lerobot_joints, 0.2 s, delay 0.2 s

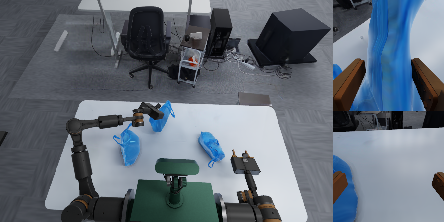R joints 99 -86 69 141 -27 -56 -157, 348 -434 131, 93 -2 -37, -3 -100 -3, 72. L joints -53 74 28 -94 -86 40 -46, 594 106 195, 46 -36 -81, -62 -79 0, 37. Camera 19 31 1210, 49 2 -87, 4 -100 0
{"right_j1.pos": 98.7, "right_j2.pos": -86.4, "right_j3.pos": 68.7, "right_j4.pos": 140.7, "right_j5.pos": -27.0, "right_j6.pos": -55.9, "right_j7.pos": -157.2, "right_grip.pos": 100, "left_j1.pos": -52.6, "left_j2.pos": 74.1, "left_j3.pos": 27.7, "left_j4.pos": -93.7, "left_j5.pos": -86.4, "left_j6.pos": 40.4, "left_j7.pos": -45.9, "left_grip.pos": 52}

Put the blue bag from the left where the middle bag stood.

{"right_j1.pos": 98.7, "right_j2.pos": -86.4, "right_j3.pos": 68.7, "right_j4.pos": 140.7, "right_j5.pos": -27.0, "right_j6.pos": -55.9, "right_j7.pos": -157.2, "right_grip.pos": 100, "left_j1.pos": -49.8, "left_j2.pos": 79.5, "left_j3.pos": 28.0, "left_j4.pos": -94.2, "left_j5.pos": -81.7, "left_j6.pos": 36.9, "left_j7.pos": -48.5, "left_grip.pos": 0}
